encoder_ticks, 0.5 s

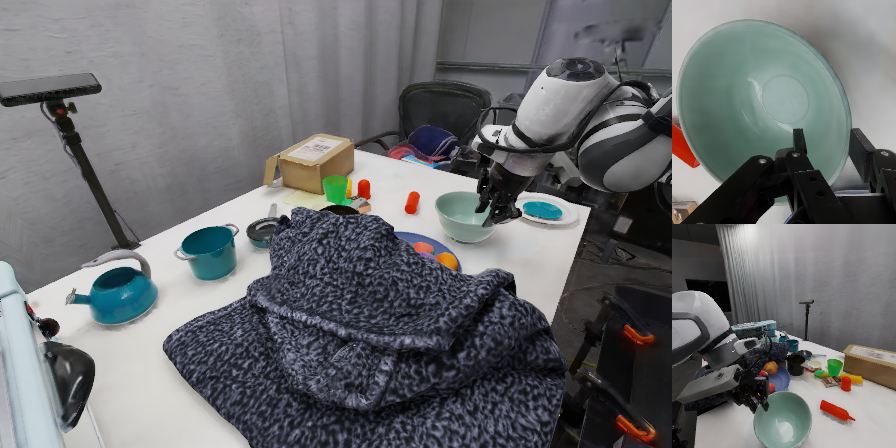R joints 13 2 -31 -152 -47 170 -21, 471 -124 103, 27 -24 -93, -71 61 -36, 37. Camera 297 569 500, 57 -62 -54, -75 -66 -4
2198,2068,1698,323,1517,3983,1805,37

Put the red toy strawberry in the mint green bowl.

2336,2044,1722,443,1832,3709,1252,66
